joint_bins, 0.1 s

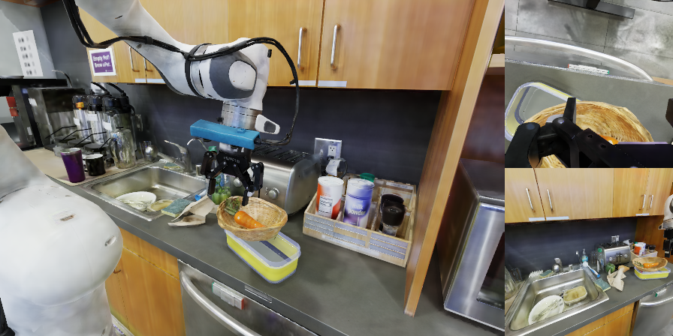R joints 0 -27 -7 -148 -1 110 -16, 333 -35 216, -19 7 -98, -16 98 10, 87. Camera -80 -370 483, 79 51 -33, 54 -84 1

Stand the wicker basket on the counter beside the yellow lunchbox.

125 127 125 126 130 133 132 237
